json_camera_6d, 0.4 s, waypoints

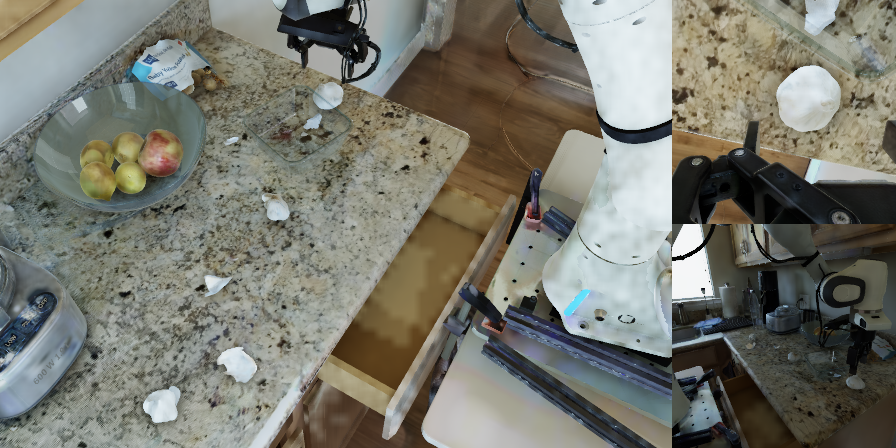R -16 -295 1296, 0 59 80, -96 -23 17, 87. Camera 946, 0 -60 -80
{"arm": {"position": [-0.016, -0.295, 1.296], "rotation": [-0.292, 0.769, -0.569, -0.956, -0.235, 0.174], "gripper": 0.087}}

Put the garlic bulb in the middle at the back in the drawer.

{"arm": {"position": [-0.016, -0.255, 1.344], "rotation": [-0.321, 0.763, -0.561, -0.947, -0.259, 0.191], "gripper": 0.086}}
